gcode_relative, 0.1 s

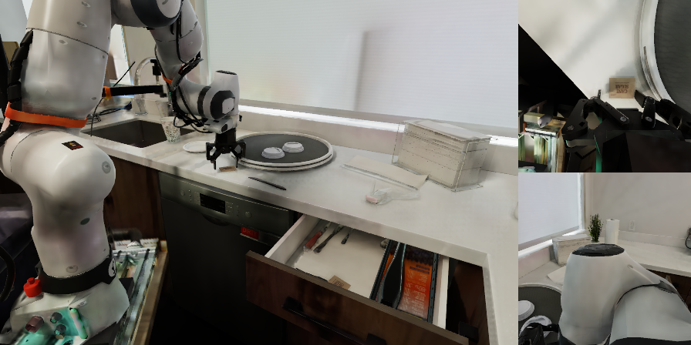R 282 540 16, -5 15 -99, 98 19 -2, 78. Camera 287 -493 432, 11 91 -39, 99 -12 0

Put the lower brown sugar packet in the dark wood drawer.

G4 P0
